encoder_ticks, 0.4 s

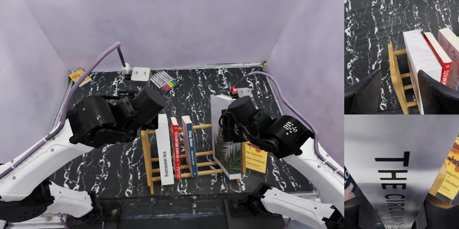R joints 38 56 67 -63 20 27, 202 -196 235, 67 8 -74, 9 -100 -3, 40. L joints -64 81 103 -74 -43 -41, 217 84 338, 81 -10 -58, -12 -99 0, 50. Camera -119 4 830, 56 -1 -83, -4 -100 -2
2482,2685,2810,1333,2273,2357,40,1321,2975,3216,1207,1561,1576,50

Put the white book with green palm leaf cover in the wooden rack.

2489,2707,2879,1270,2284,2358,54,1321,2975,3216,1207,1561,1576,49
